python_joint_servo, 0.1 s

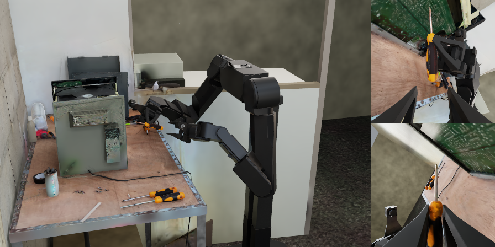R joints -25 29 26 -116 -98 -17 48, 515 -44 142, 31 93 -18, 47 -31 -82, 18. L joints -2 -7 -36 138 54 38 -31, 424 -16 121, 72 -68 -9, -31 -43 85, 43. Torso joints 20. Base. Camera 845 1683 783, -26 -90 -34, -96 28 0
right.servo_j([-0.434, 0.512, 0.460, -2.028, -1.711, -0.294, 0.838])
right.gripper.move(0.018)
left.servo_j([-0.031, -0.118, -0.637, 2.407, 0.950, 0.655, -0.547])
left.gripper.move(0.043)
torso.move(0.020)
base.move(0.000, 0.000, 0.000)

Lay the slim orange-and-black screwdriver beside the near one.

right.gripper.move(0.000)
left.servo_j([-0.001, -0.062, -0.637, 2.328, 0.956, 0.659, -0.537])
left.gripper.move(0.044)
